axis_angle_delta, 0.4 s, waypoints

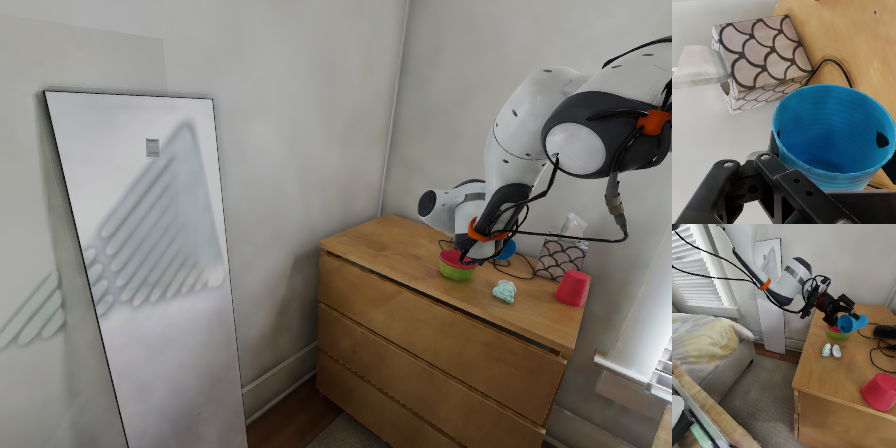R 558 -381 125, -21 -87 -45, 26 40 -88, 69. Camera 164 589 516, 71 -60 -36, -62 -78 7

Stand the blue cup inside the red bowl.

position: 4.4 1.6 1.0; rotation: 0.22 0.90 0.39 43.9; gripper: 3.0
